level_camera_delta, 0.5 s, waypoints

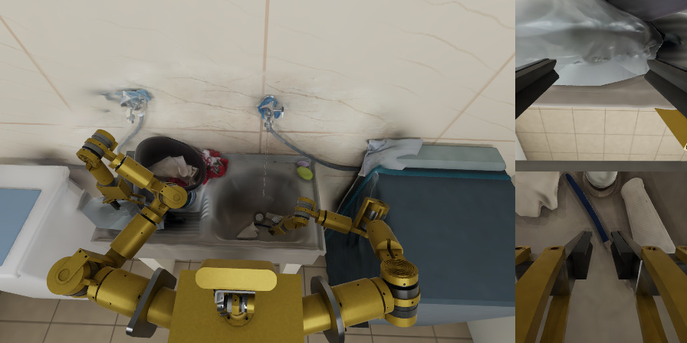R 110 1348 523, -22 93 29, 68 -7 73, 22. L -510 1059 489, -1 100 0, 100 1 -1, 91. Camera 1387, 2 84 54, 100 -2 0

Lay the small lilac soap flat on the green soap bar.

R510410519500500501510 L500500500500500500500
